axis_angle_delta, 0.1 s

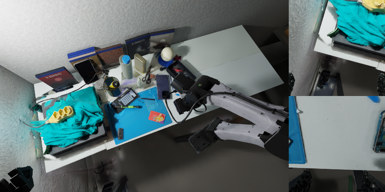R 182 -265 80, -2 1 -100, -22 -98 0, 59. L 276 359 308, 46 0 -89, 3 -100 1, 94. Camera 147 -1 768, 27 -19 -94, -56 -83 1

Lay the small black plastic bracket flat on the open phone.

right position: 1.7 4.0 -0.6; rotation: -0.12 -0.18 -0.98 4.9; gripper: 6.0
left position: 0.0 0.0 0.0
